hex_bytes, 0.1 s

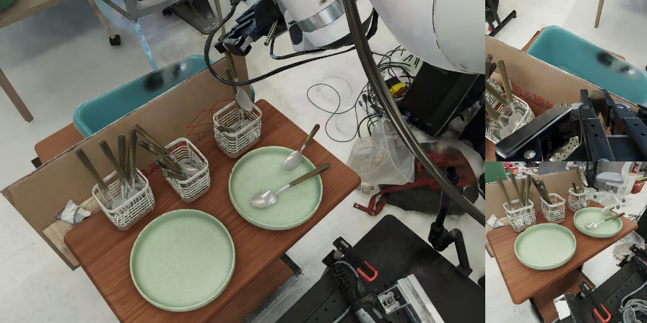R -36 529 619, -70 68 24, 33 1 94, 15. Camera 822, 0 84 55, 100 0 0

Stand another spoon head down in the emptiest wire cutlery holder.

800800800800800800FFE
